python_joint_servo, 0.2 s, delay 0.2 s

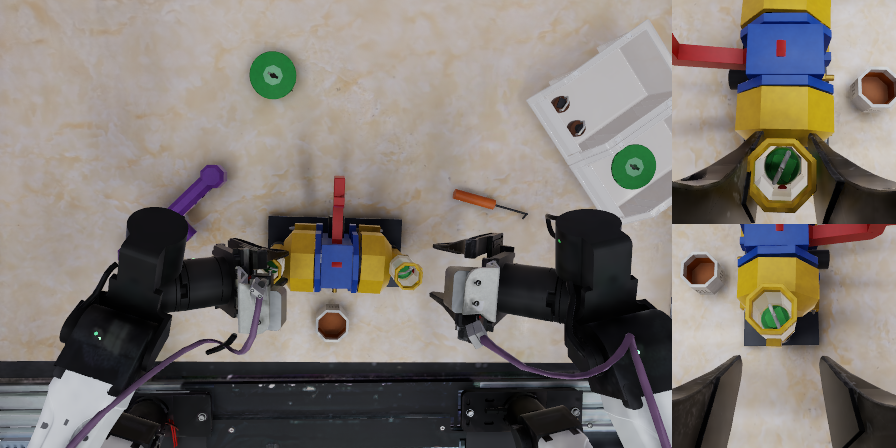R joints 13 82 64 -50 -53 -64, 267 -127 165, 3 83 -55, 100 -5 -2, 61. L joints -20 86 57 -30 55 55, 270 80 140, 0 -87 -50, -100 1 -1, 35. Camera 401 23 783, -11 -3 -99, 0 -100 3
right.servo_j([0.219, 1.436, 1.112, -0.875, -0.928, -1.117])
right.gripper.move(0.061)
left.servo_j([-0.349, 1.494, 0.998, -0.523, 0.957, 0.952])
left.gripper.move(0.035)

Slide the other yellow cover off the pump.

right.servo_j([0.231, 1.430, 1.116, -0.850, -0.972, -1.091])
right.gripper.move(0.062)
left.gripper.move(0.000)
